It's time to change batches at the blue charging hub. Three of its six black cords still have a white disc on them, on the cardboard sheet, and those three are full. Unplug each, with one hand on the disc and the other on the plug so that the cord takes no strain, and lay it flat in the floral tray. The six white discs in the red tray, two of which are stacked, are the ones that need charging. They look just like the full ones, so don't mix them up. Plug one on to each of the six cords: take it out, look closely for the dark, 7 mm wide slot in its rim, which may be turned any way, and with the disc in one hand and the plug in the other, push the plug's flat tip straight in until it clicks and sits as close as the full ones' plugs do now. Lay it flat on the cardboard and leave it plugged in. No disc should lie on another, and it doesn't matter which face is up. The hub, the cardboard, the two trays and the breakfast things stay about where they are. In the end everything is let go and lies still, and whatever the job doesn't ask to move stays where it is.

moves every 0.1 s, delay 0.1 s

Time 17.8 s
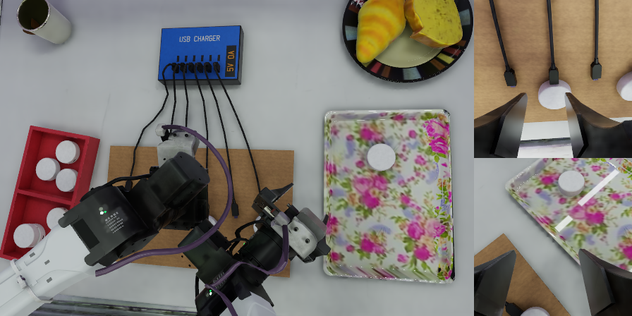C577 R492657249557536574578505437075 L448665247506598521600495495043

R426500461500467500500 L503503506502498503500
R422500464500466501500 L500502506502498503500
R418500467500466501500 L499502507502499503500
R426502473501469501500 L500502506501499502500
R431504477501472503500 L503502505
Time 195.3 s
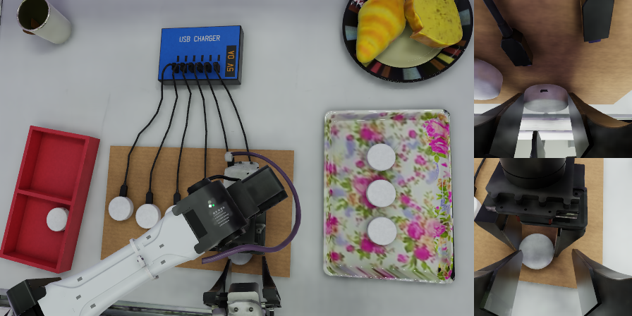C577 R470662226490535593599505509059 L465674229497598483600503496049

L505499502
L505500502
R502501500 L505500502
R502501500 L505500502
R502501500 L505500502
R502501500 L505500502
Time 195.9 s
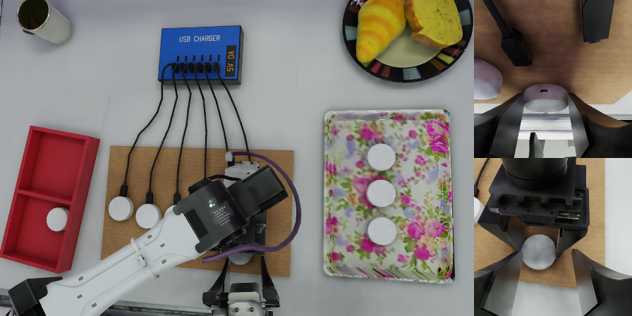C577 R469662226490535593599506509059 L465674229497598483600503496049

R502501500 L505500502
R502501500 L504499502
R502501500 L503499502
R502501500 L503499501
R502501500 L503499502
L503499502
L502499502
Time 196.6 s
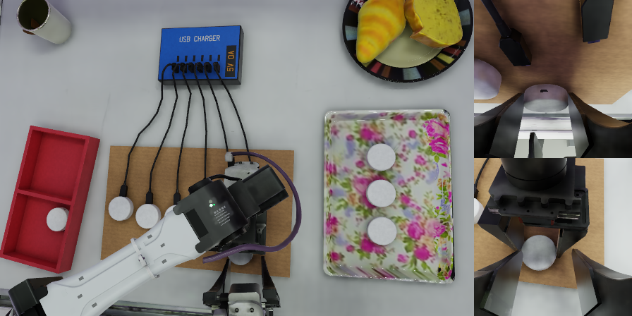C577 R470662226490535593599506508059 L466674229497598482600502497049

hold
hold
hold
R500500500500500500507 L500499501500500500514
R500500500500500500507 L500498500500500500512
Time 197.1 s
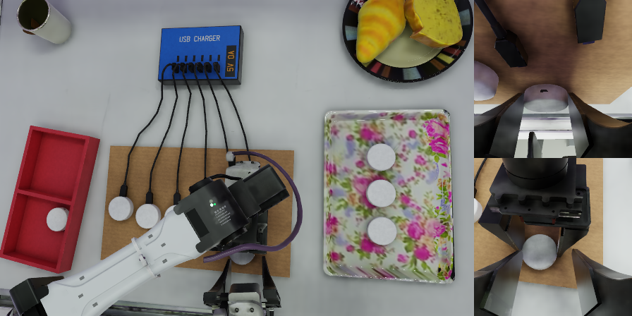C577 R470662226490535593600505508061 L466674230498598482600502497049

R498500501500500500505 L499496500500500500511
R497499501500500501500 L498494499
R495499501 L498489503503500500500
R493498501501500503500 L499485506505500499500
R491499501501500503500 L499481525516497498500
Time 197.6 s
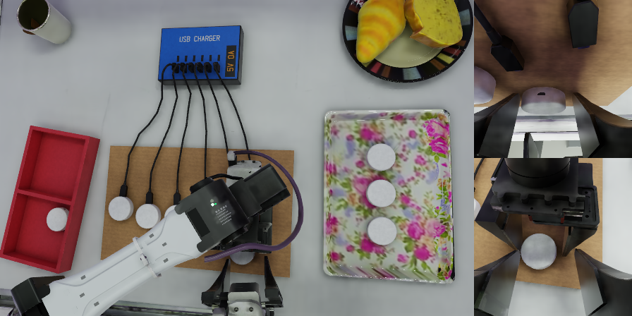C577 R470663226491536593600504508066 L467675230499599483600501497060

R490499502501500504500 L498476545526494497500
R490499502501500504500 L493470563537491498500
R489497502502500505500 L487465572543489498500
R491497501501500504500 L483467553532491499500
R492497501501500503500 L482472532521494500500
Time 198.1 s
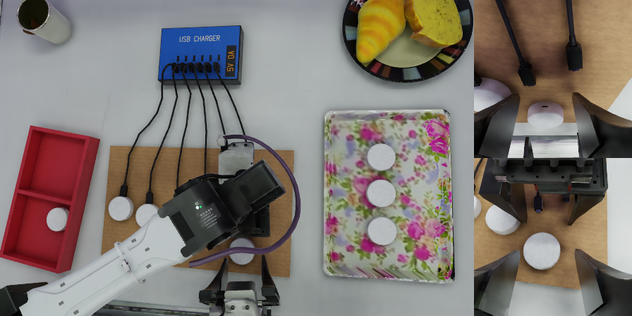C577 R468665226491535593600504509066 L466671245500599514600499504060

R493496501501500503500 L488479516511497500500
R494497501501500503500 L490485507506498500500
R495497501501500503500 L493486505505499500500
R496496501501500503500 L493486504505499500500
R496496501501500503500 L493484504504499500500
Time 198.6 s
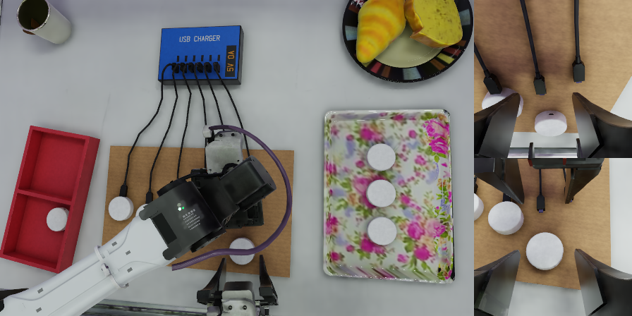C577 R468665226491535593600504509066 L464670248500598520600499505060

R496497501 L493484504504499500500
R497497501 L495484503504499499500
R498498500 L495487503503499499500
L497493502
hold
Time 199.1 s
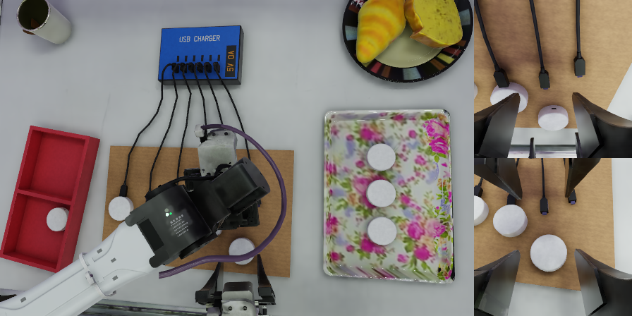C577 R467664227490534594599507509066 L463665249502597524600497506060

L500505500
L500505499
L500505499
L500505499
L500505499
L500505499
L500505499
L500505499
L500505499
R501502503499503500500 L500507499499499501473
R501505505499505500500 L500509500499497501473
